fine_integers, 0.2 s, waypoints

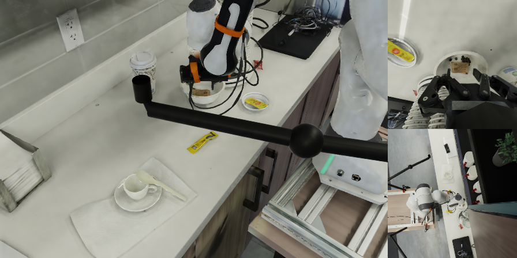R 493 6 47, 17 -20 -96, 75 66 -1, 71. Camera -125 732 729, 49 -55 -68, -75 -66 -2
49288,588,4738,11840,26430,-1691,7126

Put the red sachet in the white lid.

45131,-1598,9887,11900,26404,-1592,7105
